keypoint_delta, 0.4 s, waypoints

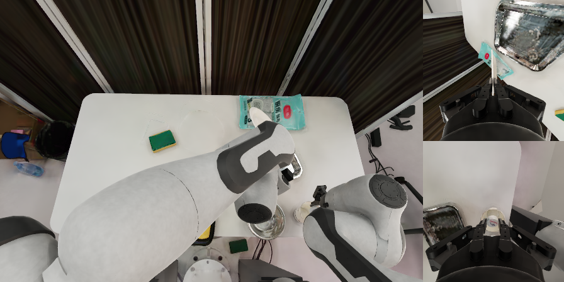R 345 773 82, 1 100 -1, 9 -1 -100, 29. L 177 688 292, 26 60 75, -68 67 -30, 4. Camera 896, 1 92 39, 100 -1 0

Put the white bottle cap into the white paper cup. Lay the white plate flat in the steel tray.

R496518498503499471498500529 L499500499502498502496504500
